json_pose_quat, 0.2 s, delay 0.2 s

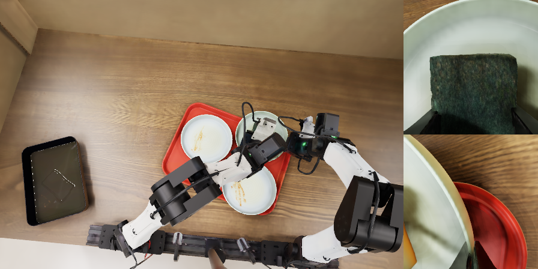R 349 -227 29, 25 34 -91, -23 -89 -40, 3. L 377 -131 36, 69 -20 -70, -27 -96 0, 45. Camera 74 51 924, 31 2 -95, 9 -100 1
{"right": {"position": [0.349, -0.227, 0.029], "rotation": [0.192, -0.966, 0.142, -0.103], "gripper": 0.003}, "left": {"position": [0.377, -0.131, 0.036], "rotation": [0.053, 0.913, -0.128, 0.384], "gripper": 0.045}}

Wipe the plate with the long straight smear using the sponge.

{"right": {"gripper": 0.000}, "left": {"position": [0.356, -0.108, 0.021], "rotation": [0.043, 0.920, -0.135, 0.366], "gripper": 0.034}}
